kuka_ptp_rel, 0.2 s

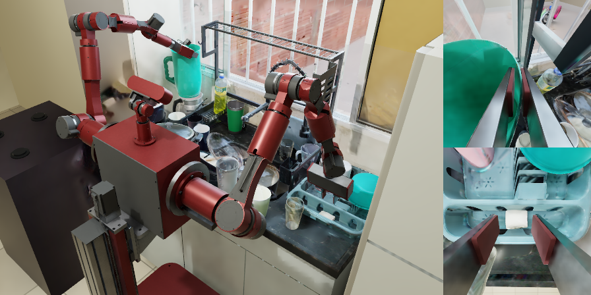R joints 42 95 -97 -107 -127 11 -51, 488 -440 127, 32 1 -95, 1 -100 -1, 40. L joints -72 74 99 -89 140 25 65, 703 450 409, 82 -20 -54, -25 -97 -3, 7. Camera -634 -850 1125, 63 53 -56, 64 -76 0

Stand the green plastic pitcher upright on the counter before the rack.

R: GRIP(38.5)
L: PTP_REL {A1 -6.12, A2 1.92, A3 2.53, A4 -3.29, A5 1.29, A6 2.93, A7 -2.22}
L: GRIP(0.0)
